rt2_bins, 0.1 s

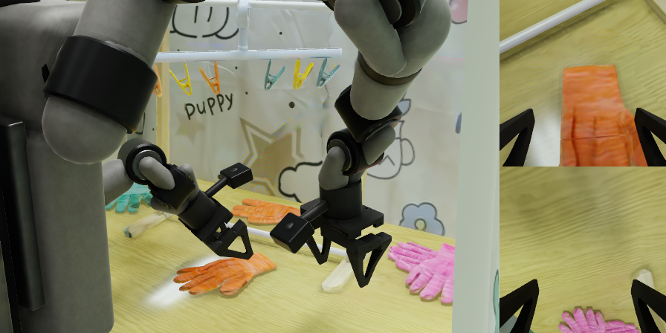R 274 -278 112, 10 -3 -99, 34 94 0, 79. L 352 -37 52, 60 -29 -74, -44 -90 -1, 85. Camera -452 -602 532, 79 52 -33, 55 -83 0

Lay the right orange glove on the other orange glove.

0 127 129 128 129 129 128 27 129 128 127 128 128 128 11
